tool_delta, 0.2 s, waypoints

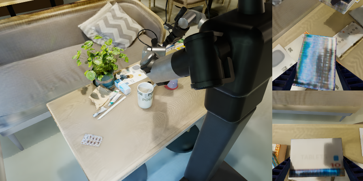R 220 719 1229, -34 84 42, 78 0 63, 102. L 120 766 1082, 12 70 70, 99 0 -17, 79. Camera 839, -1 68 73, 100 1 0

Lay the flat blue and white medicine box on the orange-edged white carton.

R500500500500500500497 L500500500500500500497
